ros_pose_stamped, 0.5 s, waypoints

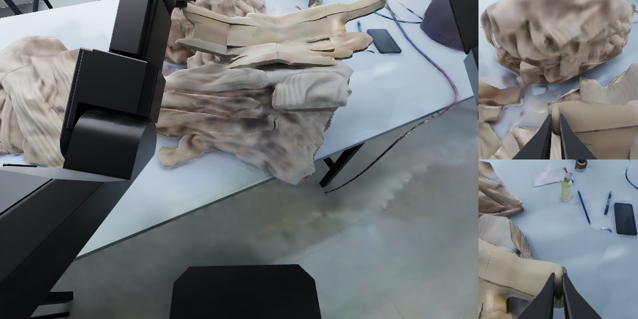R 793 -312 300, 69 8 -71, 12 -99 0, 9. L 803 155 267, 71 -1 -70, 0 -100 1, 9. Base. Camera 220 27 507, 51 -1 -86, -2 -100 0
right_pose: {position: {x: 0.7934, y: -0.3118, z: 0.3002}, orientation: {x: -0.924, y: -0.057, z: -0.377, w: 0.021}}
right_gripper: {position: 0.0086}
left_pose: {position: {x: 0.8032, y: 0.1553, z: 0.2666}, orientation: {x: 0.922, y: 0.000, z: 0.387, w: 0.004}}
left_gripper: {position: 0.0086}
base: {forward: 0.0000, left: 0.0000, turn_left: 0.000}

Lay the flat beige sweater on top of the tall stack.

right_pose: {position: {x: 0.8104, y: -0.3181, z: 0.2604}, orientation: {x: -0.937, y: -0.057, z: -0.344, w: 0.020}}
right_gripper: {position: 0.0000}
left_pose: {position: {x: 0.8205, y: 0.1639, z: 0.2101}, orientation: {x: 0.937, y: -0.004, z: 0.350, w: -0.002}}
left_gripper: {position: 0.0000}
base: {forward: -0.0002, left: 0.0000, turn_left: 0.000}
